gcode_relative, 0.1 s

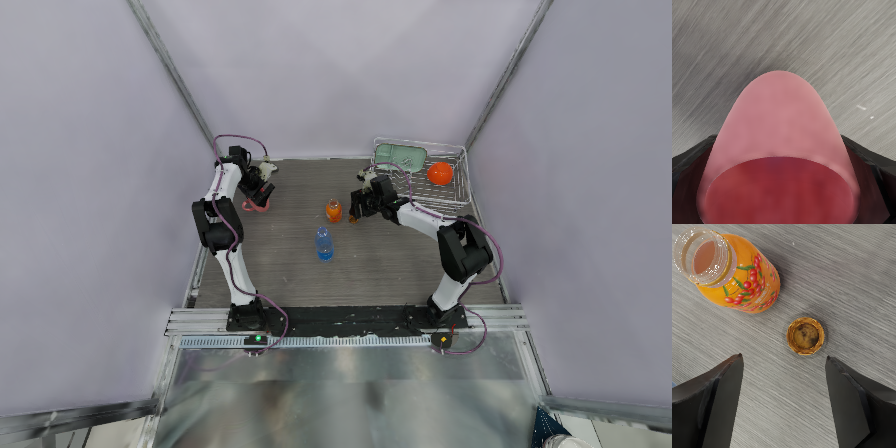R 387 -55 110, 58 52 -63, 49 -84 -24, 57. L 457 339 99, 29 -24 -93, -71 -70 -4, 74. Camera -169 17 958, 50 1 -87, -1 -100 -2

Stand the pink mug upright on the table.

T1 G91 G1 X-1.1 Y0.3 Z-4.7 A-0.6 B-1.0 C0.3 S56.0
T2 G91 G1 X0.0 Y-0.1 Z-1.2 A0.0 B0.0 C0.0 S33.6
